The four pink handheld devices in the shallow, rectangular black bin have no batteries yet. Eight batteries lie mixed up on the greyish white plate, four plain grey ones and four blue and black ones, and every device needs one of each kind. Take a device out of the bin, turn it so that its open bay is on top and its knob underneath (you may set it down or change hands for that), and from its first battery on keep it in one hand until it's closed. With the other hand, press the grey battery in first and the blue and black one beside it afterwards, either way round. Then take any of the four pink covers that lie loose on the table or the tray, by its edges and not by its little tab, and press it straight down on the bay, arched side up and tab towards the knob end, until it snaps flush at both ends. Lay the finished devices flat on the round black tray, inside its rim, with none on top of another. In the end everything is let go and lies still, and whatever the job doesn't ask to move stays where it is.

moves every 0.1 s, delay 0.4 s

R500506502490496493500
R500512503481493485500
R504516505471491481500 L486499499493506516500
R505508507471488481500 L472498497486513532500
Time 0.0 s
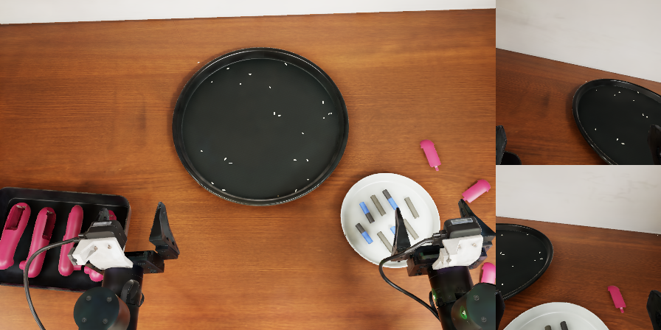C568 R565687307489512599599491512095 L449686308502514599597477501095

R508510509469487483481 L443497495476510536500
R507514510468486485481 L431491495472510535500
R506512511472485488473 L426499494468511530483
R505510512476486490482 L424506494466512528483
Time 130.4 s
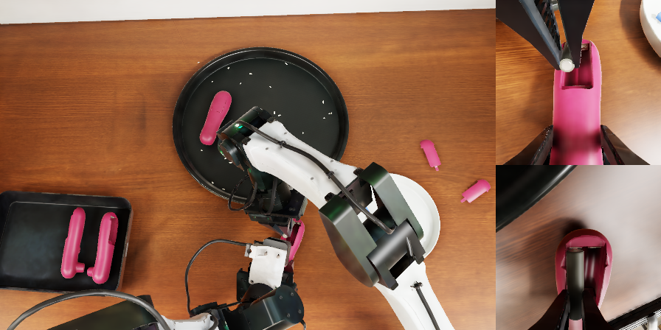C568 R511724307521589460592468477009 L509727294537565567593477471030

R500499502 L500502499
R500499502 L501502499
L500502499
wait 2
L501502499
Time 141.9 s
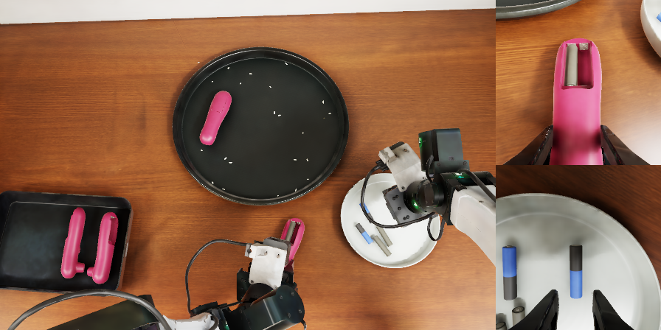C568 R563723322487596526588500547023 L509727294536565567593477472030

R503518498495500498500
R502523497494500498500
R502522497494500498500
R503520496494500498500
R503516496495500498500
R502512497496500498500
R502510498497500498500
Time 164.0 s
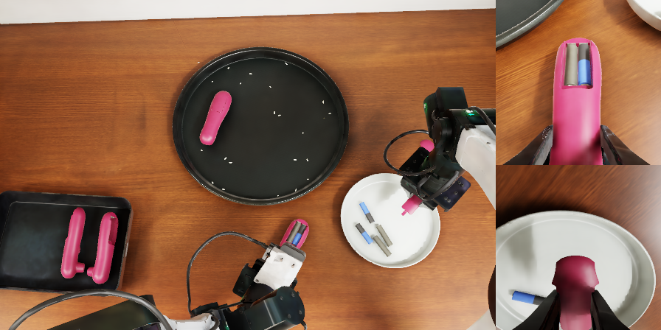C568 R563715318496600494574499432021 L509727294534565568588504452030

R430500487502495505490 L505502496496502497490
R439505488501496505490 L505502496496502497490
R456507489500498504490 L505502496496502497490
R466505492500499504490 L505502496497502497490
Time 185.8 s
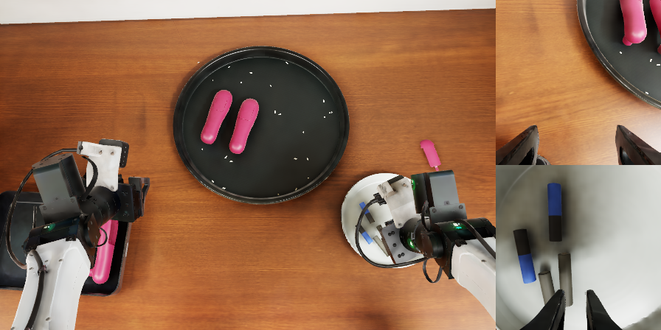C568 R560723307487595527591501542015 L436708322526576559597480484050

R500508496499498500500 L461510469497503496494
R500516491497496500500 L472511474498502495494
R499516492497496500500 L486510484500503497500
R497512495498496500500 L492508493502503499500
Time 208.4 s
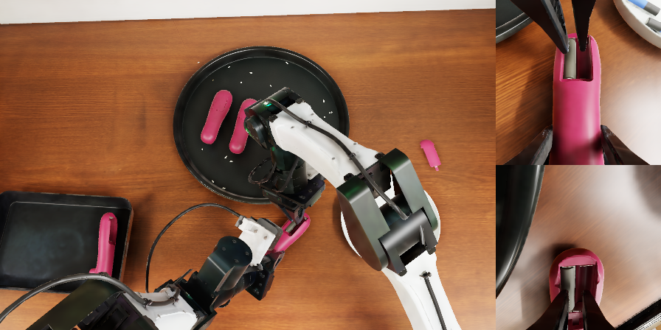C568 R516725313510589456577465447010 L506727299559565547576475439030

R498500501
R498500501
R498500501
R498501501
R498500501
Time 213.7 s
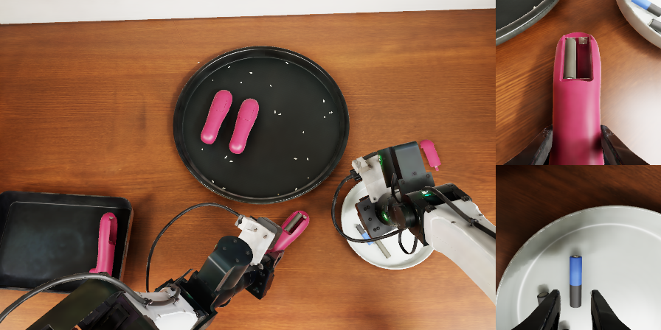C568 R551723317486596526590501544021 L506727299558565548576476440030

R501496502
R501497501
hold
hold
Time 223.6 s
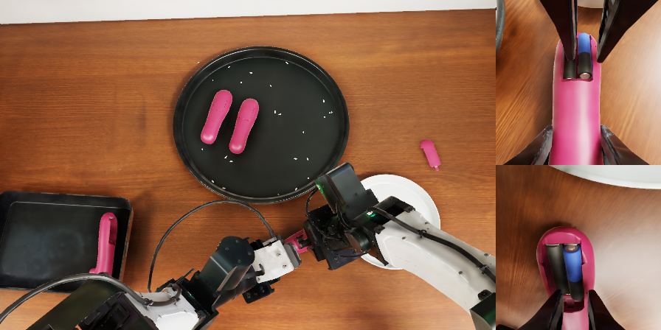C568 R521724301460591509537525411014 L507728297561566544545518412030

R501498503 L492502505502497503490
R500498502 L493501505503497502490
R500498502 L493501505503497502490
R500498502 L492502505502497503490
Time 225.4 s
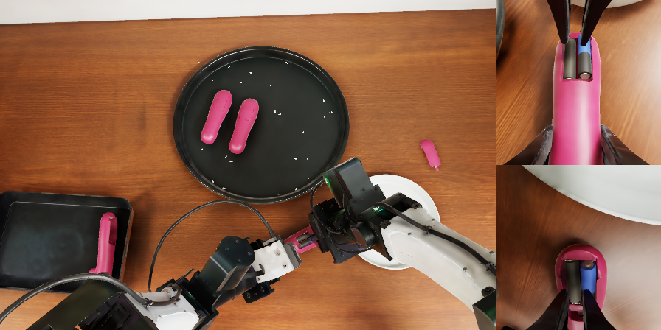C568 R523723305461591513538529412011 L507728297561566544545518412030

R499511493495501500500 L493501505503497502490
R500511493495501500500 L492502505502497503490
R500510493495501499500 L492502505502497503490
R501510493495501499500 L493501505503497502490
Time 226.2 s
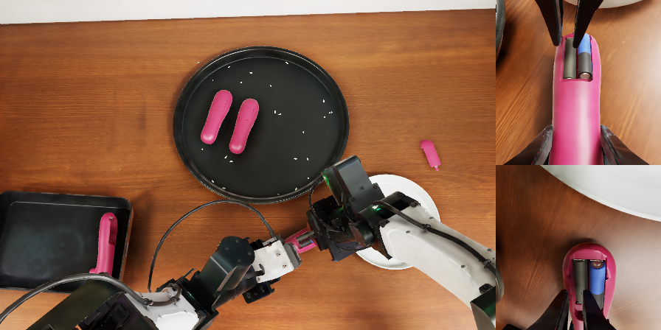C568 R522724306460591513538530412011 L507728297561566544545518412030

R501504496 L493501505503497502490
R502504496 L493502505502497503490
R502504496 L492502505502497503490
R502504496 L493501505503497502490
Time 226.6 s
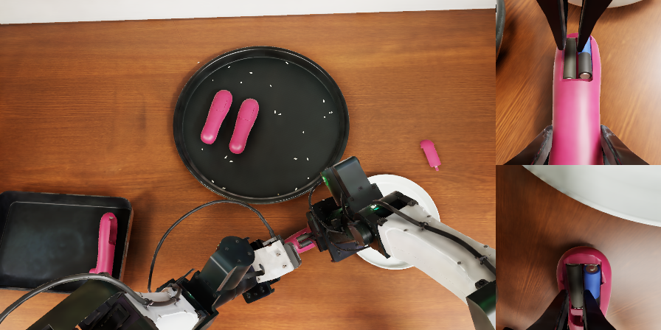C568 R522725305460591512537528411010 L507728297561566544545518412030

R502504496 L493501505503497502490
R502504497 L492502505502496503490
R502504497 L492502504502497503490
R502503497 L493501505503497502490
R502503497 L493501505503497502490
R502503497 L492502504502497503490
R502503497 L492502504502497503490
R502503497 L493501505503497502490
R502503497 L493501505503497502490
R502503497 L492502504502497503490
R502495498501500500500 L492502504502497503490
R503487500504500500500 L493501505503497502490
R503492498501500500500 L493500505503497502490
R502497497499500500500 L492502504502497503490
R500496501 L493502505502497503490
R500496501 L493501505503496502490
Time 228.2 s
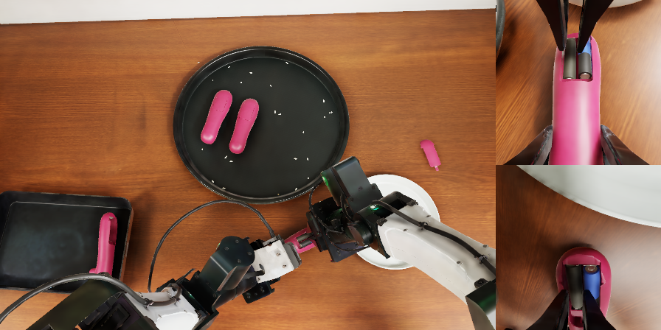C568 R522725305460591512537528411010 L507728297561566544545518412030

R499495502502500501500 L493500505503496502490
R498493502 L492502505502496503490
R499494501 L492502505502496503490
R500494502 L493501505503496502490
R499498501500500500500 L493500505503496502490
R499503499498500500500 L492502504502496503490
R499503500 L492502505502496503490
R499503500 L493501505503496502490
L493500505503496502490
L492502504502496503490
L492502505502496502490
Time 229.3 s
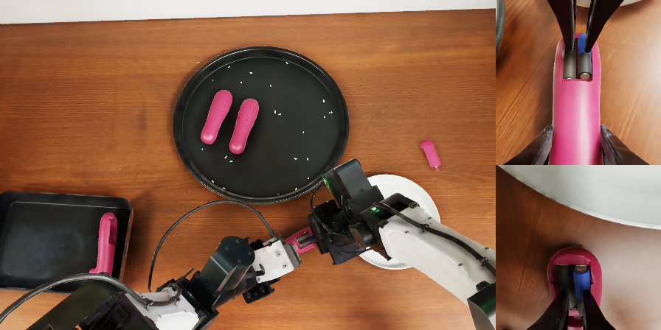C568 R523726304461591511537526411010 L507728297560566544544518412030

L493501505503496502490
L492502505502496503490
L492502505502496503490
L493501505502496502490
L493500505503496502490
R504510492495500498500 L493501505503496502490
R508519485492500495500 L492502505502496502490
R512527478489500493500 L492502505502496502490
R517533471487500490500 L492502505502496502490
R517532471487500490500 L492502505502496502490
R515528473488500491500 L492502505502496502490
R514527473488499492500 L492502504502496503490
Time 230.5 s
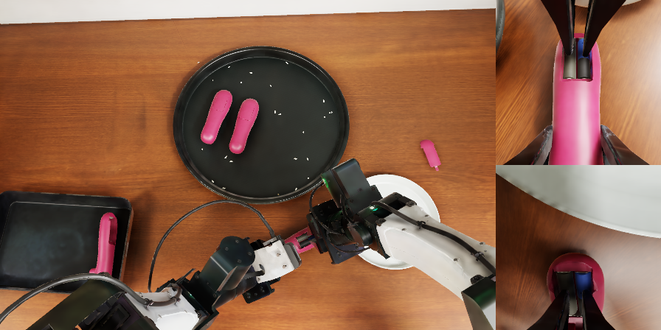C568 R522727304460591511537526411010 L507728297560566544544518412030

R514527473488499492500 L492502504502496502490
R514527473488499492500 L493501505502496502490
R514527474488499492500 L492502505502496502490
R514527473488499492500 L492501505502496502490
R514527473488499492500 L492502505502496502490
R506499495498500498500 L492502505502496502490
R497472516507501504500 L492502504502496502490
R503473506503501501500 L492502505502496502490
R507471497500500500500 L492502505502496502490
R506478497501499499500 L492502505502496503490
R501486504503499501500 L492502505502496502490
R497487509506499502500 L492501505502496502490
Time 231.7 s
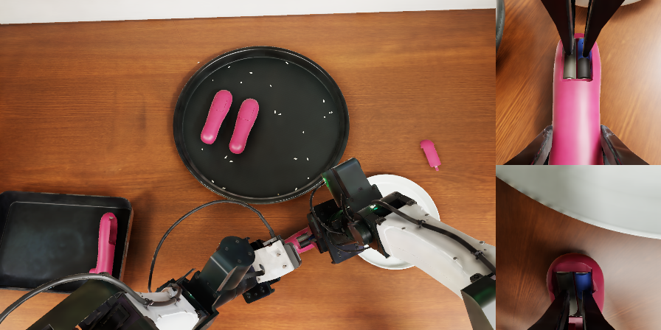C568 R523726304461591509536525410010 L507728297561566544544518412030

R497487509506499502500 L492502505502496502490
R498487509506499502500 L492502505502496502490
R498487509506499502500 L492502505502496502490
R516480527515479496500 L492502505502496502490
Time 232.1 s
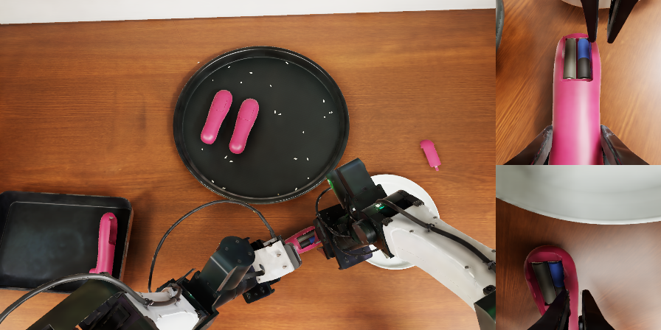C568 R526724300464593504536518409010 L507728297561566544544518412030

R534474545523458490500 L492502505502496502490
R551470560525447486500 L492502505502496502490
R560473565524443483500 L492502505502496502490
R567483560519443481506 L492502505502496502490
R570489557515442479506 L492502505502496503490
R571492557513442479508 L492502505502496503490
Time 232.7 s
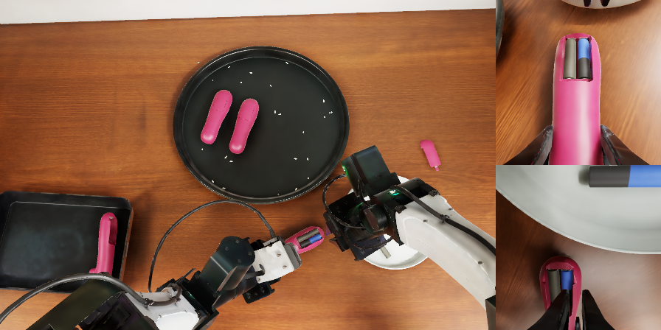C568 R535718309467594507557526422010 L507728297561566544544518412030

R571493557511443480505 L492502505502496502490
R569496554508447481508 L492501505502496502490
R566500552505451482506 L492502505502496502490
R555504544503459485508 L492502505502496502490
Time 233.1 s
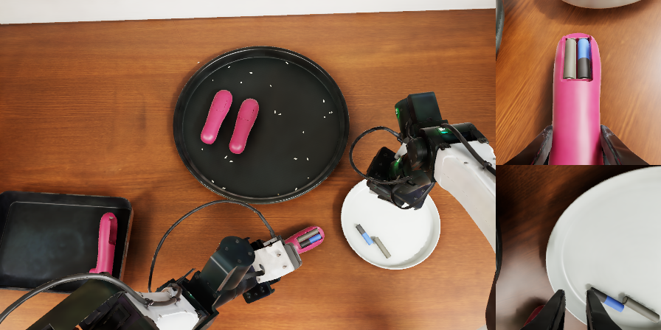C568 R557714327480598507590521463017 L507728297561566544544518412030

R546508537501466487506 L492502505502496503490
R530515524498475491508 L492502505502496502490
R519521516497482495506 L492502505502496502490
R510520509496489497500 L492502504502496502490
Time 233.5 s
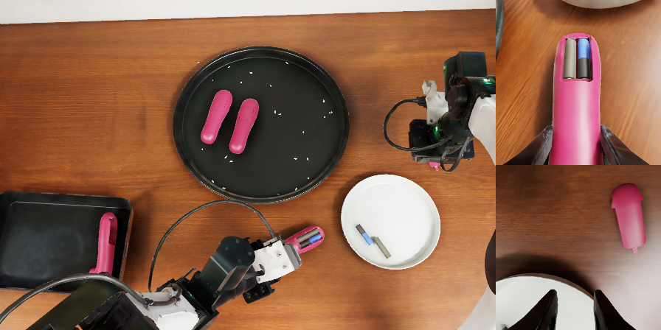C568 R578714344493599507600507507027 L507728297561566544544518412030

R506516506497494498500 L492502504502496502490
R505507507499497499500 L492502505502496502490
R504501508 L492502504502496503490
R504499508 L492502504502496503490
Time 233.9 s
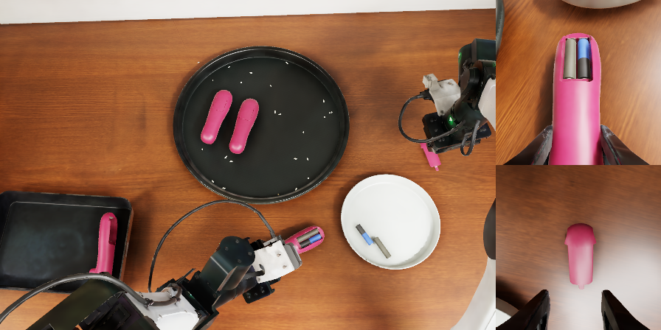C568 R585721348497600502596502527035 L507728297561566544544518412030

R504499508 L492502505502496503490
R504500507 L492501505502496502490
R504500507 L492501505502496502490
R503500505 L492502504502496503490
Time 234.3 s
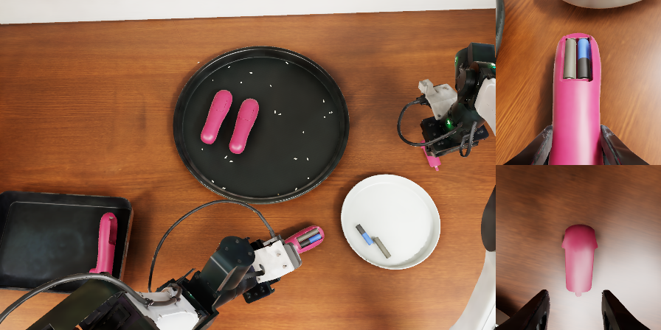C568 R585723348498600501596502529035 L507728297561566544544518412030

R502501503 L492502504502497503490
L492501504502497503490
L493501505503497502490
L493501505503497502490
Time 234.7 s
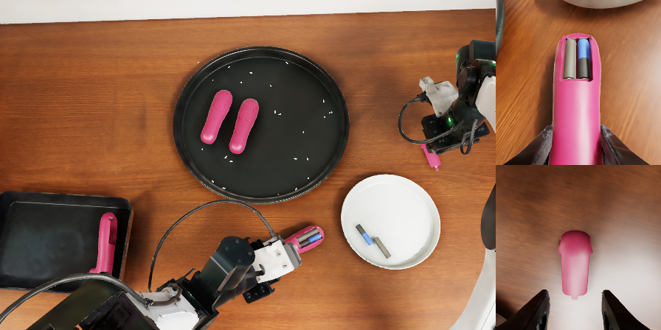C568 R586722350498600502596502529035 L507728297561566544545518412030

L492502504502497503490
L492502504502497503490
R497506499499502502500 L492502504502497503490
R494513499498504503500 L493501505503497502490
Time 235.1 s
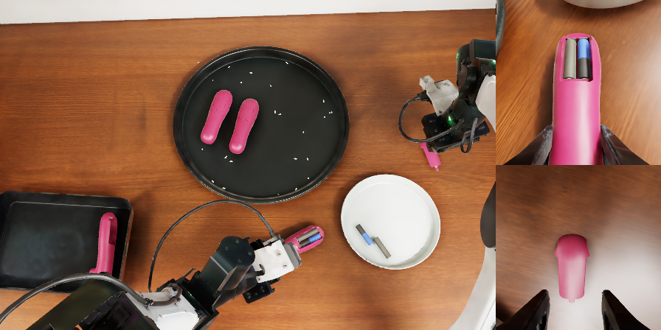C568 R586723350498600502596501530035 L507728297561566544545518412030

R495518499497504503500 L493501505503497502490
R496519498497503503500 L492502504502497503490
R496515500498503503500 L492502504502497503490
R496512502500503502500 L492501504502497503490
R497508502500503502500 L493501505503497502490
R497505502501502502500 L493500505503497502490
R496503501501502502500 L492502504502497503490
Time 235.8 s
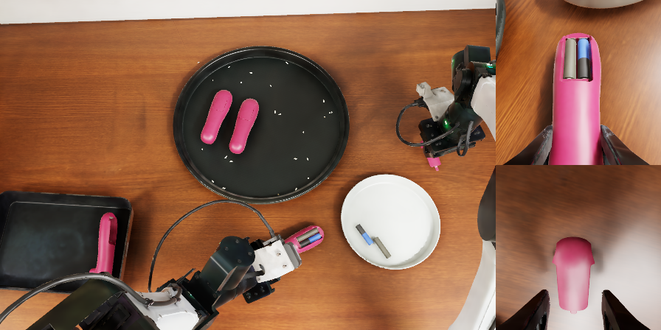C568 R586729349497600497596504529035 L507728297561566544545518412030

R496501501501502502500 L492502504502497503490
R496501500500502502500 L492501504502497503490
R496501500500502502500 L493501505503497502490
R497501500 L493500505503497502490
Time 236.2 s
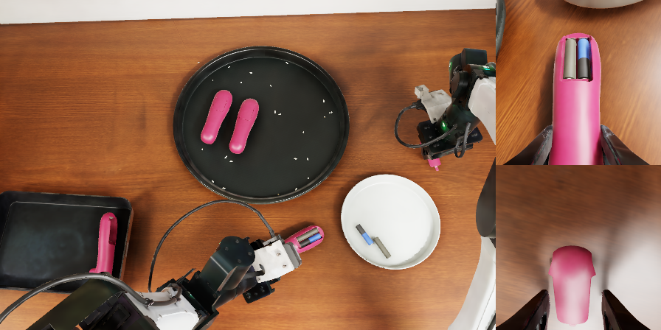C568 R586730349497600497596504528035 L507728297560566544545518412030

R497501500 L492502504502497503490
R498501500 L492502504502497503490
L492501504502497503490
L493501505503497502490
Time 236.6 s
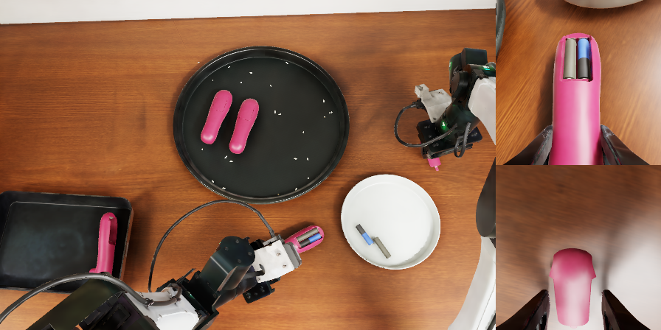C568 R586730349496600497596504527035 L507728297560566544545518412030

L493500505503497502490
R500501500500500500474 L492502504502497503490
R500501500500500500474 L492502504502497503490
R500500499500500500486 L492501504502497503490
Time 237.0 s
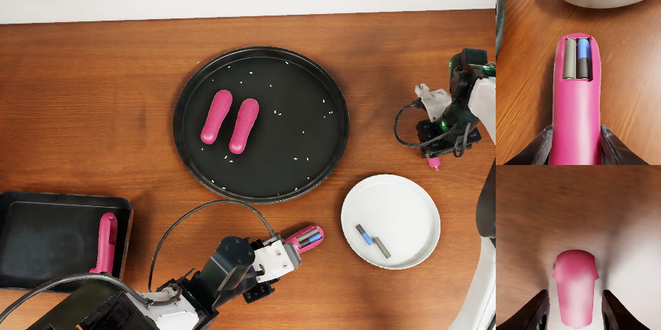C568 R585731349495600497596505526035 L507728297560566544545518412030

R500500499500500500489 L493501505502497502490
R500500499500500500489 L493500505503497502490
R500500499500500500489 L493501505503497502490
R496478502502504500490 L492502504502497503490
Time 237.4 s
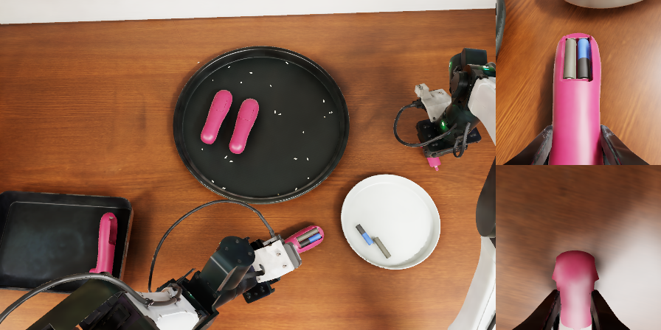C568 R585731350495600497596505526021 L507728297560566544545518412030

R493457504504509500490 L492502504502497503490
R480454490501519501490 L492501504497492499490
R468454481501527502490 L493501505493486495490
R448458470502534502490 L493500505490483492490
R435467458500539503490 L494501504489483491490
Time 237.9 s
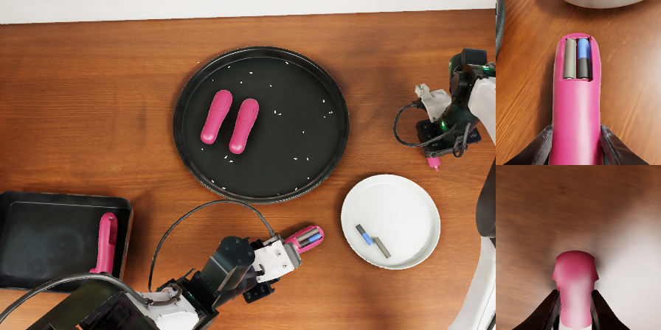C568 R585730347495600494597507523021 L507728297560566544545518412030

R429475453498544504490 L494501502491487493490
R430478453498547504490 L495502501493491495490
R432481453498548503490 L496502500496495497490
R432484452497548503490 L496502499497497499490
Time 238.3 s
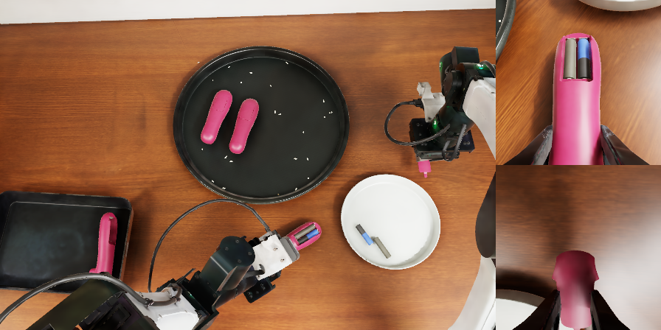C568 R572720338492599493600507495021 L507728298559566546556508417030

R434490453497545502490 L497502499
R437494453496542502490 L497501499
R444494462497536503490 L497501499
R451492471499530504490 L498500499
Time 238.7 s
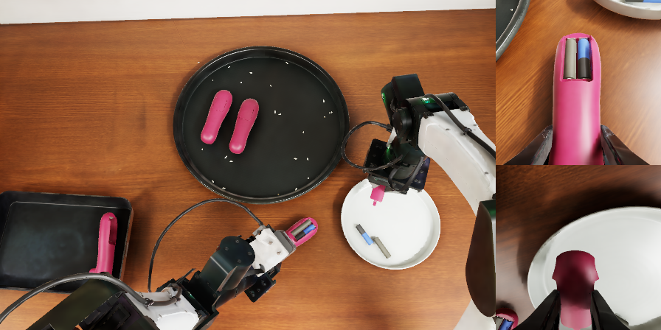C568 R549716322488599494589508456021 L506728299558566547561502421030

R465498481499523503490 L498501499
R476505484498517501490 L498501499
R489509488497511499490 L498500499
R495511491496507498490 L498501499
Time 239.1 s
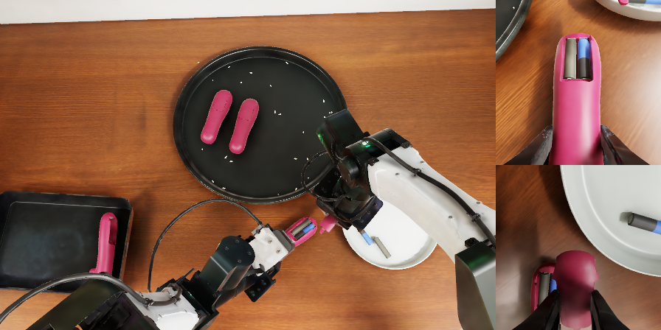C568 R528717310484599495570508429021 L506728299558566547562501422030

R499510493497503498490 L498500499
R500507494498501498490
R501503494
R501502494
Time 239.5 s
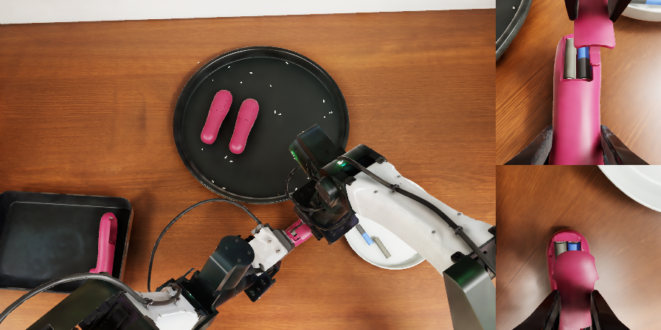C568 R521718307482598496560508420021 L506728299558566547562501422030

R501502494
R501502494
R501502496
R501501498
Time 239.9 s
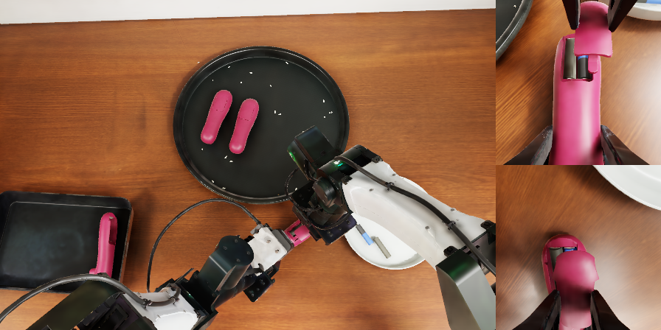C568 R521719307482598495558507419021 L506728299558566547562501422030

hold
hold
hold
hold
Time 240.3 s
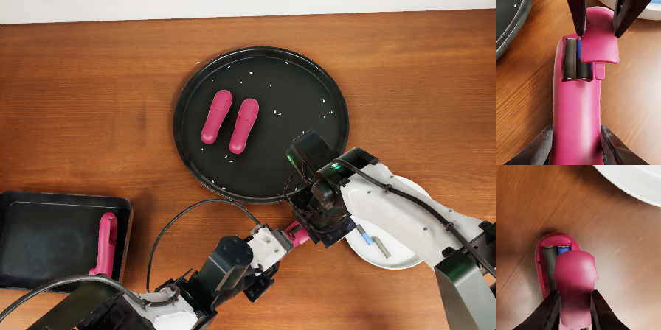C568 R521720306483598494559505419021 L506728299558566547562501422030

R496502505502497502490
R491505510504495504490
R491506509503495504490
R495507503500496502490
R498506500499497501490
R498504500499497501490
R498503499499497501490
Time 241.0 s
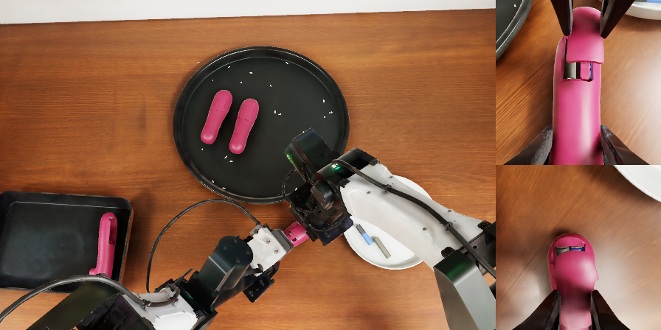C568 R519721309480598498560511421021 L506728299558566547562501422030

R499503499
R499502499
R499502500
R499502500
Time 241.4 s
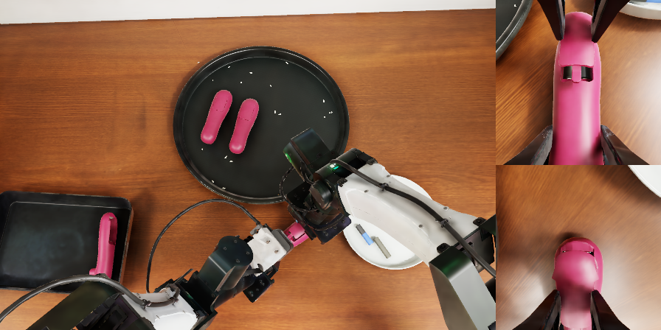C568 R519722309480598498560511421021 L506728299558566547562501422030

hold
hold
hold
hold
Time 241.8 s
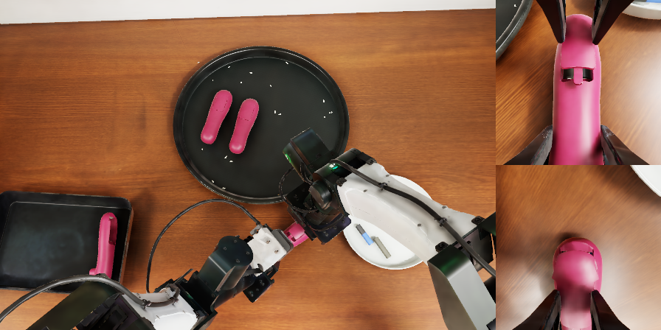C568 R519722308480598497562510422021 L506728299558566547562501422030

hold
R499501501499502500490
R498503500498504500490
R498503500498504500490
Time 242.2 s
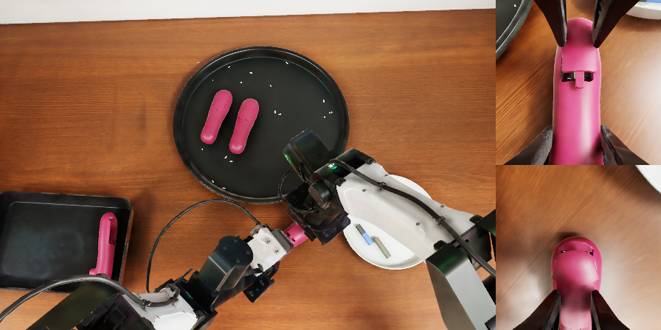C568 R519723308480598496563510423021 L506728299558566547562501422030

R498501501499504501490
R498501502499503501490
R499502501499503500490
R500501501499503500490
R500501501499503499490
R500501501499503499490
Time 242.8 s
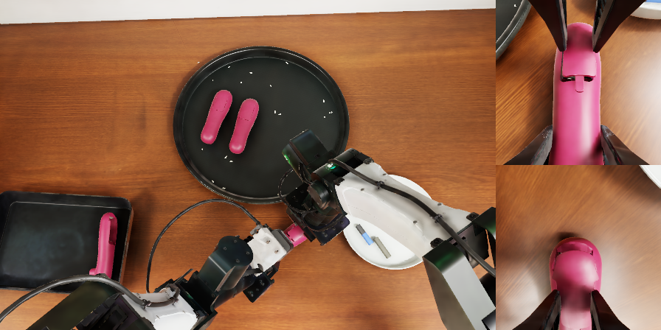C568 R518723308479598495562510422021 L506728299558566547562501422030

R500501501499503499490
hold
hold
hold
hold
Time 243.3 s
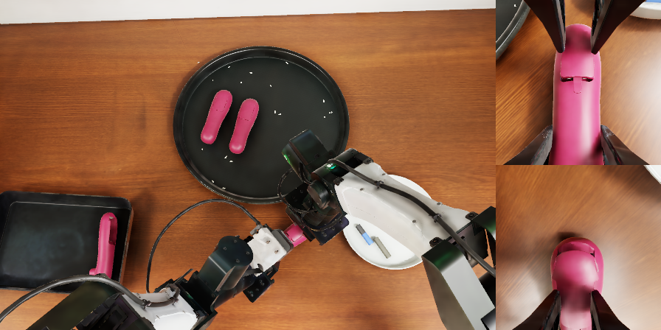C568 R518724308479598495561509421021 L506728299558566547562501422030

hold
hold
R503508494498499499490
R505516489495499497490
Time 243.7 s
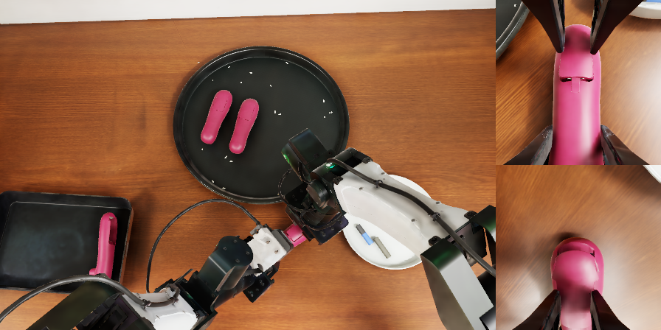C568 R518724308479598495560508420021 L506728299558566547562501422030

R508524483493499495490
R511531478490498493490
R511530478491498493490
R511529478491499493490
R511528478491500493490
R511528478491501493490
R511528478491501493490
